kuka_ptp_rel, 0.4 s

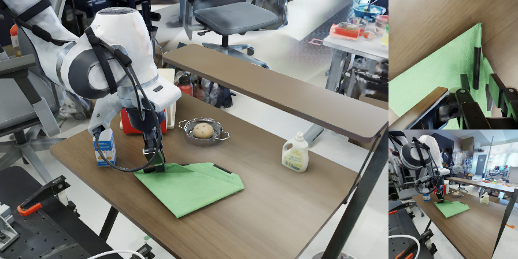R joints 38 34 -27 -131 21 166 37, 536 47 38, 10 -13 -99, 65 76 -3, 29. Camera 132 -454 568, 59 58 -57, 70 -72 0

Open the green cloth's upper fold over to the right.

PTP_REL {A1 -0.44, A2 0.05, A3 0.32, A4 -0.24, A5 0.50, A6 1.40, A7 0.01}
GRIP(29.8)
